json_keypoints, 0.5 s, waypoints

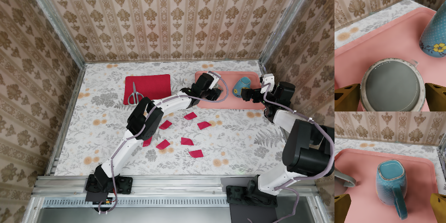R 474 -338 139, 87 24 -43, 26 -97 0, 92. L 508 -147 83, 69 -50 -53, -59 -81 0, 71. Camera -93 20 851, 49 6 -87, 8 -100 -2
{"right": {"points": [369.4, -367.1, 189.7, 459.5, -284.4, 138.7, 488.8, -392.6, 138.3]}, "left": {"points": [425.4, -86.7, 146.7, 480.9, -183.7, 83.5, 534.6, -110.0, 83.3]}}

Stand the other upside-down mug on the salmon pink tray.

{"right": {"points": [364.9, -356.2, 191.2, 456.2, -275.7, 138.3, 481.2, -385.9, 134.7]}, "left": {"points": [425.2, -86.7, 148.6, 475.0, -191.8, 84.9, 540.8, -100.4, 85.0]}}
